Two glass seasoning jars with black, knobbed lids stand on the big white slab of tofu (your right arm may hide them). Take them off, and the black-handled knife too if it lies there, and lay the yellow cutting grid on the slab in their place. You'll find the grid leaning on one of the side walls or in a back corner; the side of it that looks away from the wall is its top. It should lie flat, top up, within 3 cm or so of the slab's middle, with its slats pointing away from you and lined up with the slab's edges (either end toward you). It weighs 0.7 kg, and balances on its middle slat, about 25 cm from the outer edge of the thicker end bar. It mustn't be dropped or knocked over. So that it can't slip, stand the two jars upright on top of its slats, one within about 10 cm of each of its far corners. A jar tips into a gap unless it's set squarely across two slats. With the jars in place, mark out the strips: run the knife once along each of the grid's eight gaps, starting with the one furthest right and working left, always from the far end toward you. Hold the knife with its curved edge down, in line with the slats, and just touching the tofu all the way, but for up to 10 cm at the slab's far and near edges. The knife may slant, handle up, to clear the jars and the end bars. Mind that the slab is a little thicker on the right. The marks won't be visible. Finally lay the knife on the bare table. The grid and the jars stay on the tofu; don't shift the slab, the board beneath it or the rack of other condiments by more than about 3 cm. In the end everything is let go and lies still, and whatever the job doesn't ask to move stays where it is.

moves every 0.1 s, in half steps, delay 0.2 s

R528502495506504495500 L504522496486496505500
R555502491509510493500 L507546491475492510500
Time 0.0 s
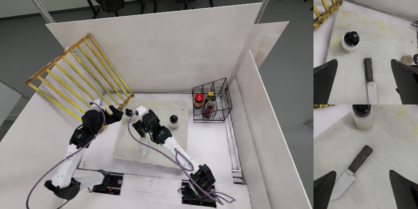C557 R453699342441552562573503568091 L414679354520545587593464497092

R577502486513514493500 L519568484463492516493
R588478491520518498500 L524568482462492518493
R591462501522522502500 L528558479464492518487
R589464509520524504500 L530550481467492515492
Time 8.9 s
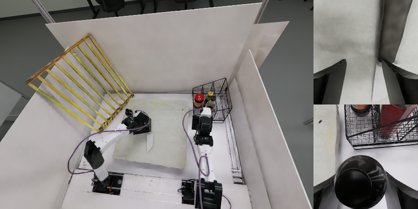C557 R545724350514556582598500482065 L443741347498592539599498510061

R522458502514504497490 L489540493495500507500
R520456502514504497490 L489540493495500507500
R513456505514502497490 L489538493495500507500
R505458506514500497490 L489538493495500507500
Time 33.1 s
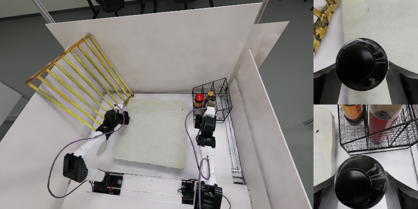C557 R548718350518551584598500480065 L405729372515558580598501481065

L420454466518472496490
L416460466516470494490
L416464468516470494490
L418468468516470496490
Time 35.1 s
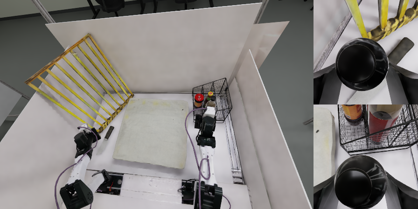C557 R548718350518551584598500480065 L344737342464552577591501542065

L430506485510474503490
L436504486510474503490
L447490495513480505490
L466490505515486507490
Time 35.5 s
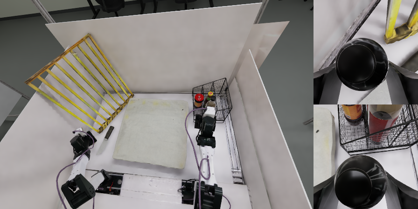C557 R548718350518551584598500480065 L334743336455555570585501553065

L481494510515492507490
L489500513513496505490
L489500513513496505490
L487490515513496507490
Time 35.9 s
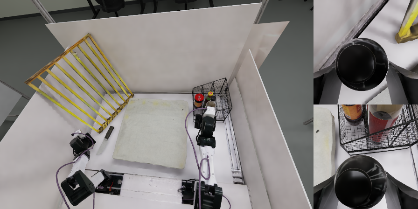C557 R548718350518551584598500480065 L332748334453556568583501556065

L488484517515496507490
L488482517515496507490
L488484517515496507490
L491488513513496505490
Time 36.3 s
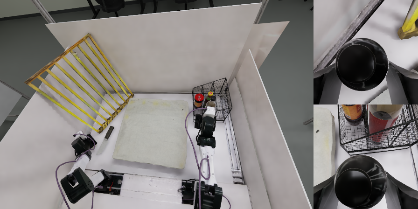C557 R548718350518551584598500480065 L332751334453557568583501556065

L493492511511496505490
L495492509508496503490
L495492509508496501490
L497492506506496501490
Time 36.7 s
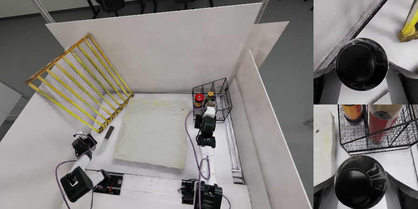C557 R548718350518551584598500480065 L331751335452554569583501556065

L497492506506498501490
L496492504506498501490
L496492504
L496492504
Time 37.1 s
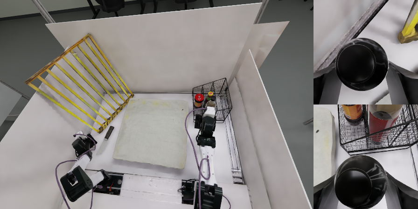C557 R548718350518551584598500480065 L331751335452553570583501556065

L496492504
L496492504
L496492504
L496492504
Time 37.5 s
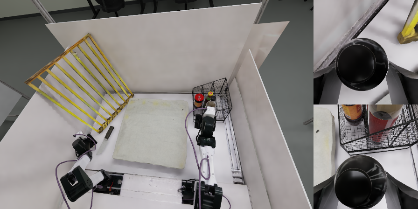C557 R548718350518551584598500480065 L331751335452553570582500557065

L496492504
L496492504
L496492502
L498494502
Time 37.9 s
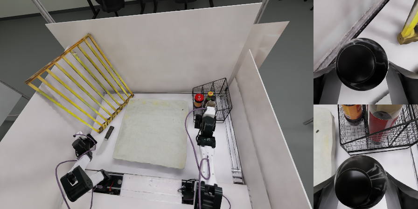C557 R548718350518551584598500480065 L331751336452553570582499557065

L498494502
L498496502
L498496502
hold
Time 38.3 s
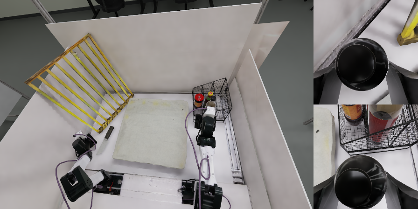C557 R548718350518551584598500480065 L331750336451552570582500557065

hold
L500498500500500500524
L500498500500500500524
L500498500500500500523
L504506496
L505512493493500495500
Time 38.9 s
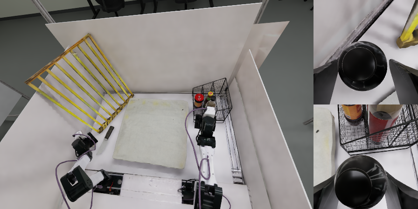C557 R548718350518551584598500480065 L330748337450549572582500557088

L505512491493500495500
L505512493493500495500
L523510468487500491500
L539508446483500488500
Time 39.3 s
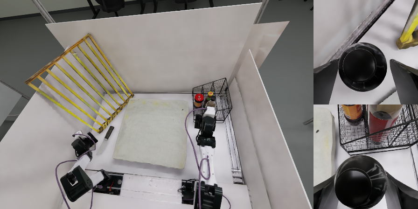C557 R548718350518551584598500480065 L330749336451550571582500557088

L544504437483500488500
L544500435483500490500
L546510435481500488500
L537492428483490496500
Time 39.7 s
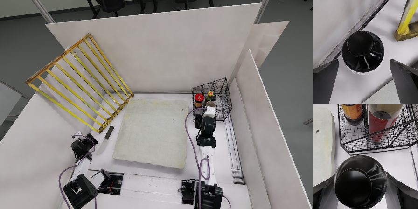C557 R548718350518551584598500480065 L334744331451552571582499557088

L525466427490478505500
L523434450502472516500
L526412475510472523500
L526406518520476524492
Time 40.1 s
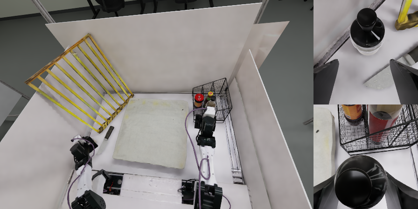C557 R548718350518551584598500480065 L339737322445549567578503562088

L518408544526478524492
L513428555524480520489
L514434563524482518495
L514438565524484516500
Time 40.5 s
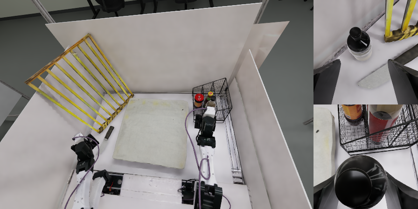C557 R548718350518551584598500480065 L346723328439535571577506564080

L519438570524484518493
L521440574524484520493
L523444572522486520495
L523446574520486520493
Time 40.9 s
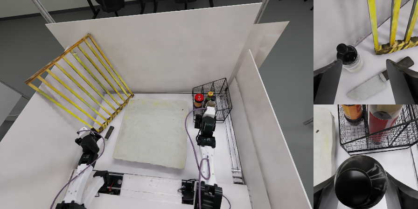C557 R548718350518551584598500480065 L351718339435525571575508566071

L523444574520484520493
L525442572522486518495
L529446574522486518494
L529450572522486516494
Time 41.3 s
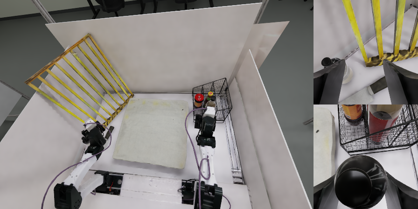C557 R548718350518551584598500480065 L357713351431516570572511568064

L529454570521486514495
L531456573521486512493
L533456573521486512493
L533460571519488512495
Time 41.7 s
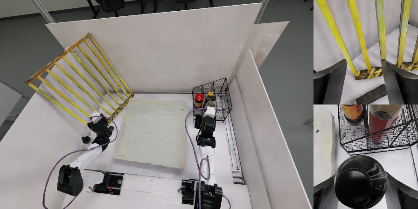C557 R548718350518551584598500480065 L362708362427505568568511573057

L535462571519488512500
L535464571519488510500
L535466569517490510500
L537470571515492511500
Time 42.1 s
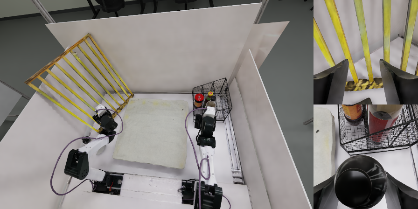C557 R548718350518551584598500480065 L367704374423495563563507577053

L537474569513494511500
L537478567511494511500
L529486547507496509500
L526490538503498510500
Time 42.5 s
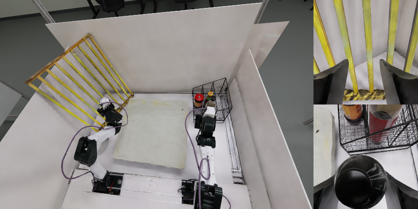C557 R548718350518551584598500480065 L372699386421486559559502580053

L521492534503500510500
L522494538503500510500
L524502538499500510500
L523508532497502510500
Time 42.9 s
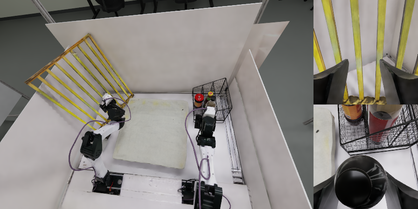C557 R548718350518551584598500480065 L374695392419481556557498582053

L521508526495502509500
L520506524497502508500
L519506526497502508500
L521510526497504508500
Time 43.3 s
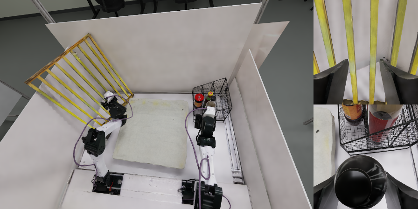C557 R548718350518551584598500480065 L376694395419479555557497582053

L520514524493504509500
L518514520493504509500
L516512519493504509500
L515514515493504509500
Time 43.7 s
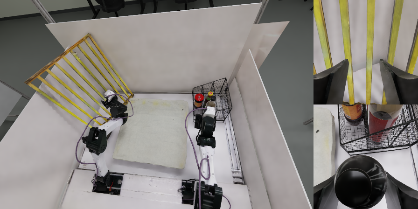C557 R548718350518551584598500480065 L377693397419478554556496583053

L515518513491504509500
L515518513493504509500
L515518515493506507500
L513516513493506507500
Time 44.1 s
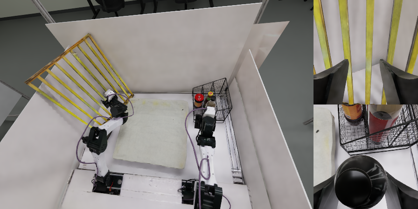C557 R548718350518551584598500480065 L377693397419477554556497583053

L509506509495504507500
L505500508496504504500
L503502506
L502502504
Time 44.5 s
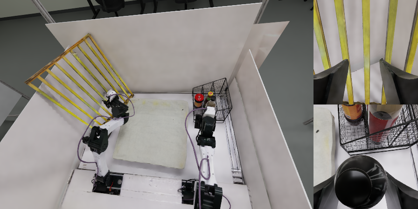C557 R548718350518551584598500480065 L378695398420477555557500582053

hold
hold
hold
hold
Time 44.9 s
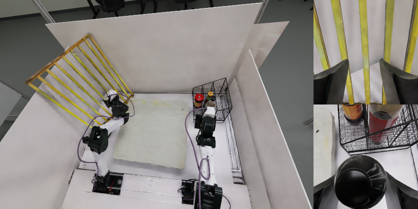C557 R548718350518551584598500480065 L379695399421477557558502582053

L482512522500502502500
L464522544498506504500
L457528552496506504500
L443526550498502502500
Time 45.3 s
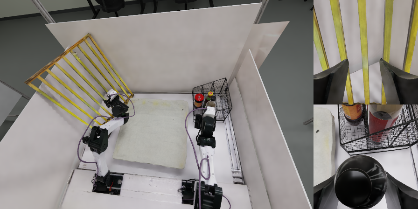C557 R548718350518551584598500480065 L379696400422476558560502580053

L441516538504498498500
L449504529508496495500
L456500522508496495500
L462500518508496495500
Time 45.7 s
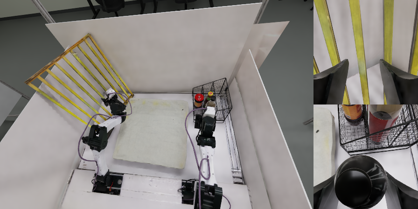C557 R548718350518551584598500480065 L371701407423477559560504580053

L471500511506496497500
L473498509506496497500
L473498509506496497500
L471496507506496497500
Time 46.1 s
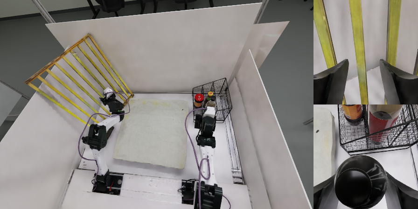C557 R548718350518551584598500480065 L367702409422477558559503581053

L469494507506496497500
L472496505506496497500
L477496506506496497500
L478496506504496498500
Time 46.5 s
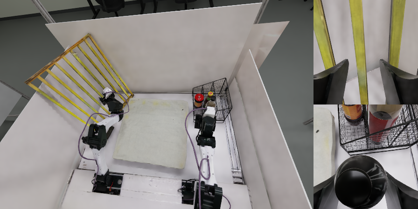C557 R548718350518551584598500480065 L365702410422476558559502581053

L480496504504496498500
L482494502504496498500
L484494500504496498500
L484492500504496498500
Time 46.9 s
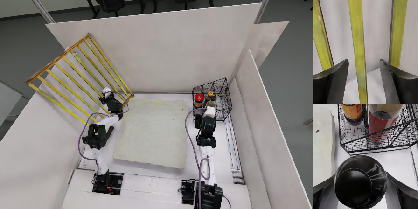C557 R548718350518551584598500480065 L364702411422477558559502581053

L484492498504494498500
L484492498506494499500
L486492497506494499500
L490498497
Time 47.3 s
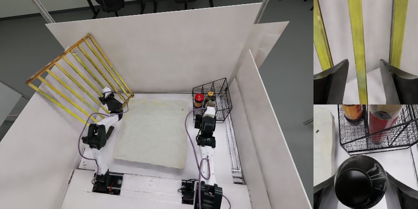C557 R548718350518551584598500480065 L363702411421477557559501581053

L493498495
L497496494
L497496494
L500498496
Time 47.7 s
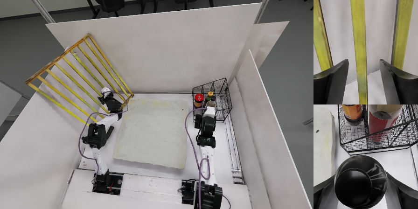C557 R548718350518551584598500480065 L362702411421476556558500582053

hold
hold
hold
hold
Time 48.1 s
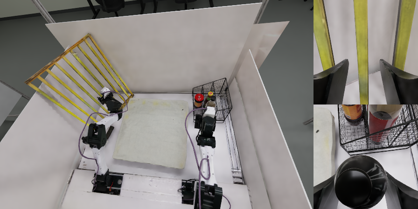C557 R548718350518551584598500480065 L362701411420475555557499582053

hold
L502502502498502500460
L502502502498502500460
L502502502498502500460
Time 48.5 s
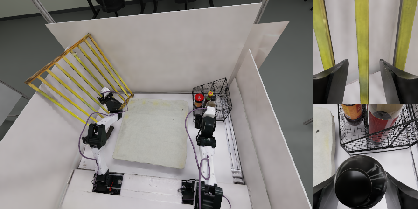C557 R548718350518551584598500480065 L362701411420475555557499582042

L502502502498502500484
L502502502498502500484
L502502502498502500484
L504458502510508503490
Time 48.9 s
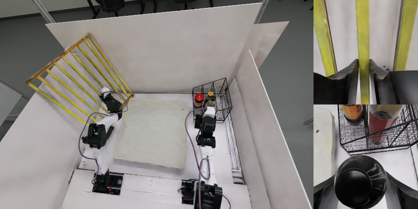C557 R548718350518551584598500480065 L362701410420476554556499583017

L508414501523512506490
L509374491523510510490
L510332481523510514490
L510334481523510514490
L506336479525510514490
L506340477527510513490
L506342477527510513490
L506344477529510513490
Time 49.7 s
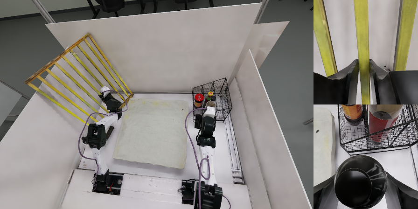C557 R548718350518551584598500480065 L362700411419477555556501583017

L506344477529510513490
L506348479529510511490
L514336475529512513490
L522338474527512513490
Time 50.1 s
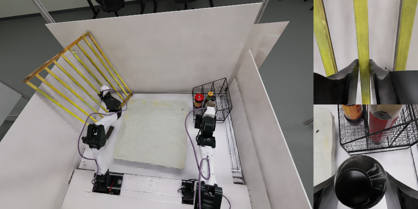C557 R548718350518551584598500480065 L362693410420474554556502583017

L532358475525512512490
L542382482521512510490
L551432491515522509490
L556472501511530507490
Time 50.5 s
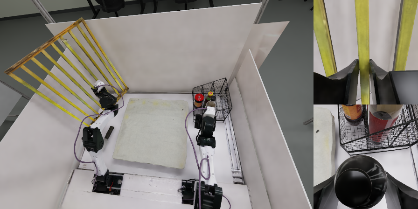C557 R548718350518551584598500480065 L363670407424463553558497581017

L561484490505540510490
L568486479499546512490
L577488468493550511490
L585486462491552509490
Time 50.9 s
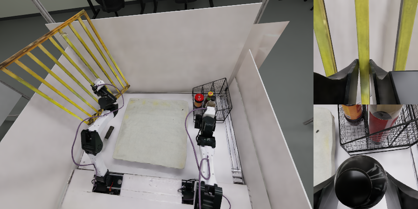C557 R548718350518551584598500480065 L370664404432459561567500574017

L590492457488554503490
L590504457484554498490
L586522457477552492490
L584538460471550491490
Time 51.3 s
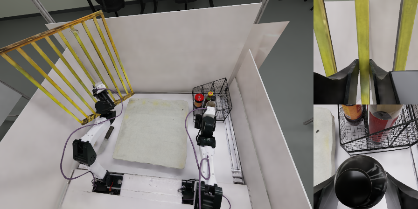C557 R548718350518551584598500480065 L381657395450461578582510557017

L582550460465546487490
L580558460462544484490
L576548458462538482490
L570536457466534477490
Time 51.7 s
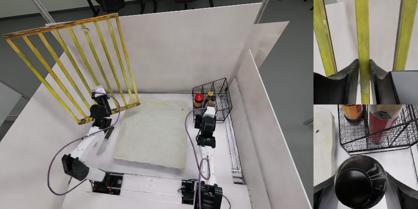C557 R548718350518551584598500480065 L393654386471473592593516534017

L564542458464528477490
L560542460464524477490
L556544458466520477490
L552546459466514477490
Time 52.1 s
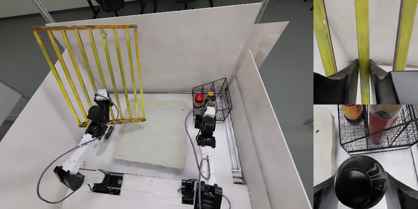C557 R548718350518551584598500480065 L404660378492496600598519509017

L549552465468508477490
L545554471468504479490
L542558482470498483490
L539560490472494485490
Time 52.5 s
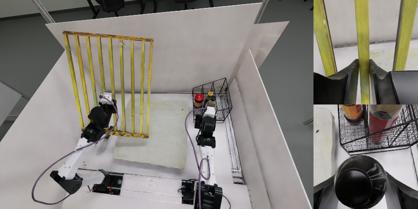C557 R548718350518551584598500480065 L415670369509519598598517488017

L538562498475488488490
L541568506475486490490
L542574514475484492490
L545580512473482495490
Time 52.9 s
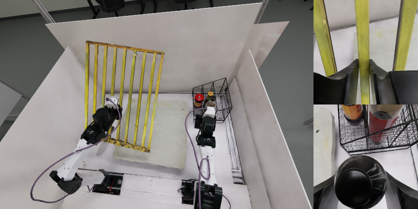C557 R548718350518551584598500480065 L422679362517537591596513477017

L545582504471482495490
L544576500473480495490
L544576498475478494490
L542576498476476496490
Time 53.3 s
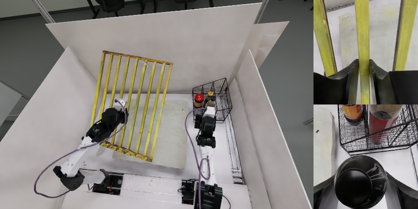C557 R548718350518551584598500480065 L429690357522553582595508469017

L542578500476474498490
L542584500474472501490
L542590500474472503490
L540592500474470505490
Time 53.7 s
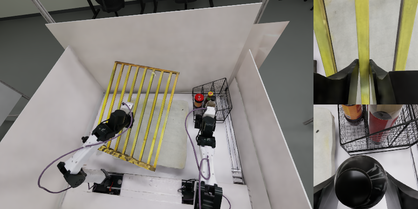C557 R548718350518551584598500480065 L437699350524566571594502467017

L540596500475470507490
L540598498473468507490
L540596498475468508490
L536604502475466510490
